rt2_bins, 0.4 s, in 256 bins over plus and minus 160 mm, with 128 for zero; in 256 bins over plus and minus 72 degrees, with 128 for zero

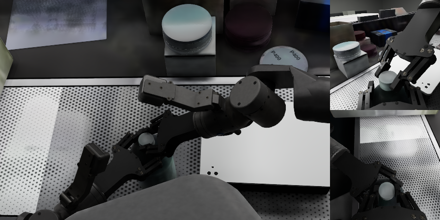R 418 -21 192, 33 71 -62, 91 -41 1, 30. L 421 -27 165, 46 -88 -8, -89 -46 0, 58. Camera 4 -4 948, 52 -8 -85, -29 -95 -9

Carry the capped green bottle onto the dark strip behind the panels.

0 128 131 128 128 129 71 165 128 128 128 128 128 128 191
